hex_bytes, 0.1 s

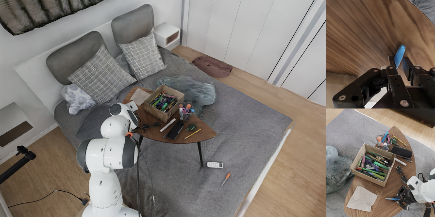R -226 1075 829, 10 85 53, -98 -1 20, 19. Camera 1094, 0 77 64, 100 0 0

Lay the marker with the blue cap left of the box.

7FA7FD7FE800800800BFE
